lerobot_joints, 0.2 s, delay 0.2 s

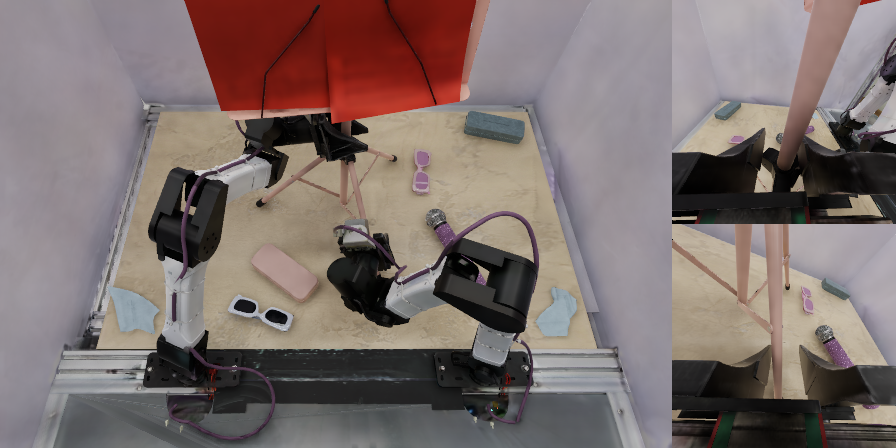R joints 65 102 33 41 74 4, 278 -85 87, 97 -17 -15, -10 -92 39, 45. L joints -23 121 83 66 66 -34, 408 -47 281, -2 -98 19, -99 5 15, 46. Camera -165 8 944, 49 0 -87, 0 -100 0
{"right_j1.pos": 65.3, "right_j2.pos": 102.3, "right_j3.pos": 33.5, "right_j4.pos": 40.8, "right_j5.pos": 73.7, "right_j6.pos": 4.2, "right_grip.pos": 52, "left_j1.pos": -23.4, "left_j2.pos": 121.2, "left_j3.pos": 83.1, "left_j4.pos": 65.5, "left_j5.pos": 66.3, "left_j6.pos": -34.3, "left_grip.pos": 52}

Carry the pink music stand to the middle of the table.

{"right_j1.pos": 64.8, "right_j2.pos": 102.8, "right_j3.pos": 33.6, "right_j4.pos": 40.8, "right_j5.pos": 70.5, "right_j6.pos": 6.4, "right_grip.pos": 53, "left_j1.pos": -23.3, "left_j2.pos": 120.1, "left_j3.pos": 83.9, "left_j4.pos": 69.0, "left_j5.pos": 66.0, "left_j6.pos": -33.9, "left_grip.pos": 53}
